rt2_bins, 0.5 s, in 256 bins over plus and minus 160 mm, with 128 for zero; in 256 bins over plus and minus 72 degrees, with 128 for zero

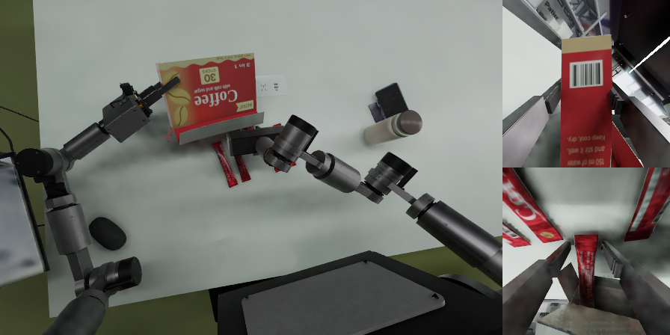R 504 -26 15, 44 -3 -90, 6 100 -1, 43. L 622 160 167, 46 -89 3, -58 -28 77, 45. Base. Camera 342 104 723, 6 -15 -99, -22 -97 13

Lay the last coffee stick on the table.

0 129 128 129 128 128 128 255 128 128 128 128 128 128 148 128 128 128
